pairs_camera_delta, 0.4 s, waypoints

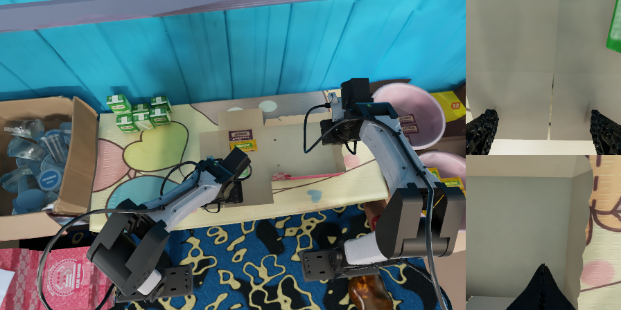R 287 -56 843, -1 10 99, 100 -8 1, 0. L -36 129 867, 1 32 95, 100 -9 2, 79. Camera 872, -2 -35 -94

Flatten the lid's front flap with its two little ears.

R: position x=+10 y=-7 z=+42 rotation rx=-5.1 ry=+0.7 rz=+0.4 | L: position x=+0 y=+2 z=+4 rotation rx=+0.2 ry=-0.3 rz=+0.3 grip=+1
